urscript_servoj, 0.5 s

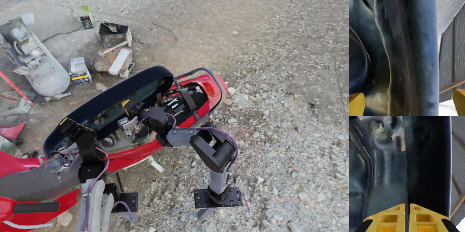R joints 46 103 55 55 -9 -90, 345 165 854, 57 81 12, -8 -9 99, 0. L joints 8 32 21 8 -32 -111, 249 351 856, 77 63 -4, -18 28 94, 81. Camera -171 -18 1530, 55 -4 -83, -5 -100 1
servoj([0.8001, 1.7952, 0.9542, 0.9620, -0.1563, -1.5625]) # right
rq_move(255) # right
servoj([0.1354, 0.5557, 0.3714, 0.1463, -0.5513, -1.9299]) # left
rq_move(33) # left

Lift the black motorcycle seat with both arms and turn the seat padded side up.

servoj([0.1354, 0.5557, 0.3714, 0.1464, -0.5514, -1.9257]) # left
rq_move(146) # left
